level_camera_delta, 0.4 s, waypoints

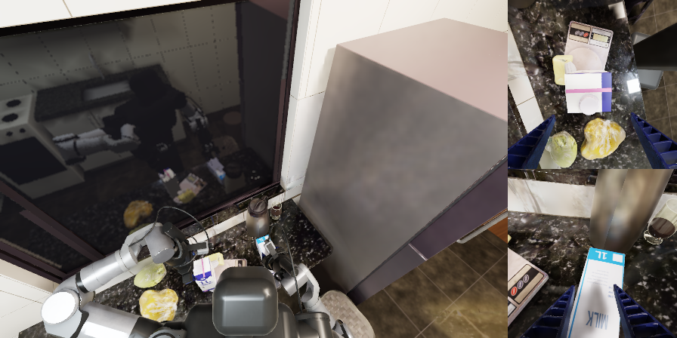R 48 1127 455, -40 60 69, 83 -9 55, 52. L -264 956 322, 25 97 6, 27 -1 -96, 102. Camera 1253, -1 74 67, 100 2 0

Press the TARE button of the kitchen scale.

R400547460466459476456 L500469504502500499501
